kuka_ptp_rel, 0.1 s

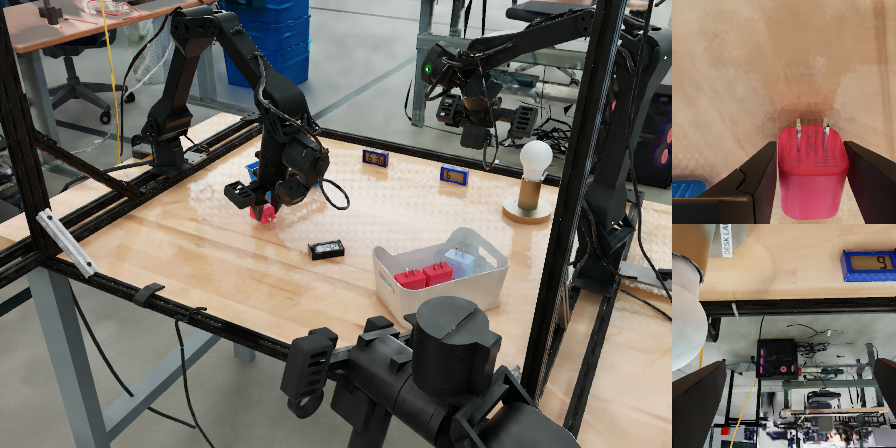R joints -15 87 62 -49 42 -111, 201 -202 167, 70 -2 -71, 2 100 -1, 80. L joints -13 122 85 -67 -1 4, -81 143 33, 8 25 -96, -95 32 0, 33. Camera -984 -504 647, 76 41 -50, 48 -88 0

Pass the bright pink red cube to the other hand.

L: PTP_REL {A1 -0.03, A2 -0.17, A3 1.02, A4 -1.46, A5 0.01, A6 -0.05}
L: GRIP(19.8)
